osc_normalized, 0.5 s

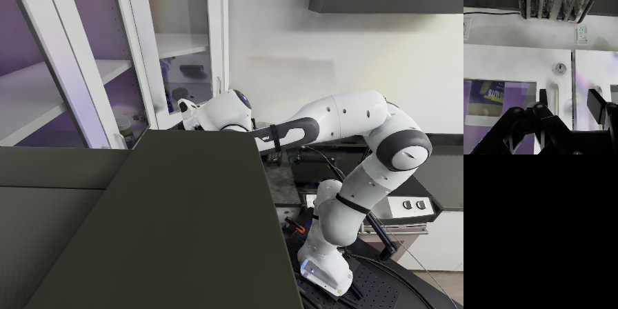R 464 406 570, 59 59 -55, -72 69 -4, 50. Camera -127 609 989, 59 -55 -59, -68 -73 0

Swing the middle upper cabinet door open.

[0.134, 0.134, 0.022, 0.001, 0.004, -0.003, -0.14]
